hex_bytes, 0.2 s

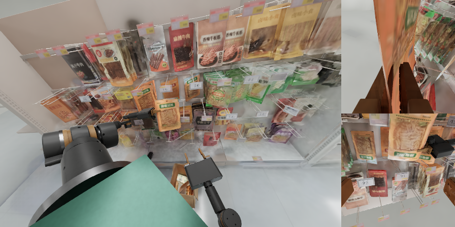R 32 556 340, -26 -5 96, -97 1 -26, 72. L -163 502 674, 99 -12 -7, 11 39 91, 4. Base. Head 49 43. Camera 1356, -10 62 78, 99 16 0

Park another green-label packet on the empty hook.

80080080080080080000D7C07124217DF7FA817FA8800800800800800
